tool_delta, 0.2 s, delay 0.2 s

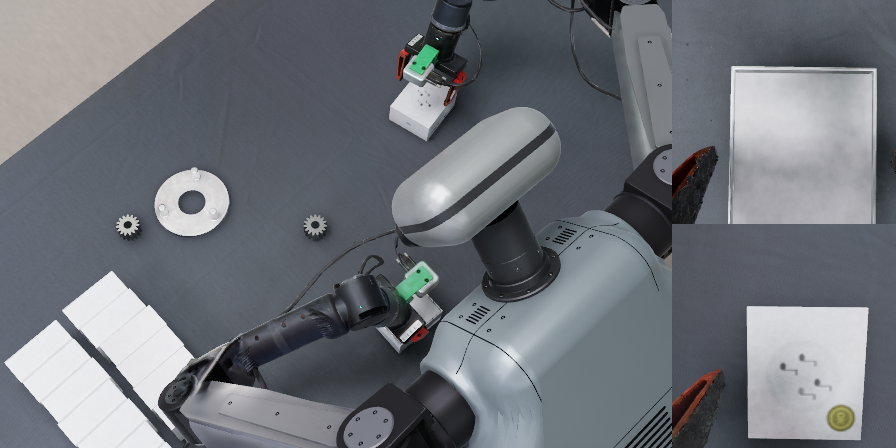R 164 1299 894, -19 94 -28, -82 1 58, 91. L 113 1332 469, 34 90 27, 64 -1 -77, 91. Camera 1390, 0 90 43, 100 0 0

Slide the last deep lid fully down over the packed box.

R500500500500500500501 L507500483500500500501
